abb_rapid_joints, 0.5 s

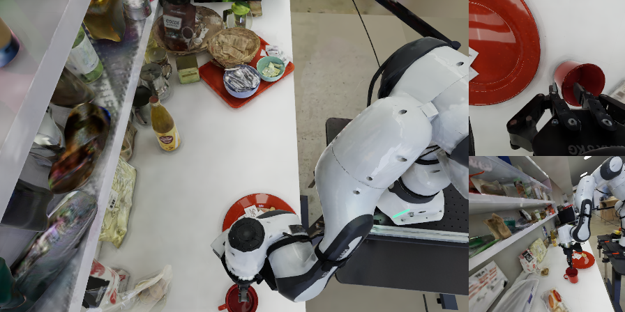R joints 15 27 15 -128 8 158 16, 478 307 91, -1 17 -98, -9 98 17, 35. Camera 496 369 1008, 3 -45 -89, -100 -8 0
MoveAbsJ [15.1,27.0,14.8,-127.7,7.6,157.7,16.2], vmax, fine, tool0;
g_MoveTo 34.6;

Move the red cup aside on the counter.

MoveAbsJ [15.5,31.2,14.4,-126.4,7.1,160.4,16.0], vmax, fine, tool0;
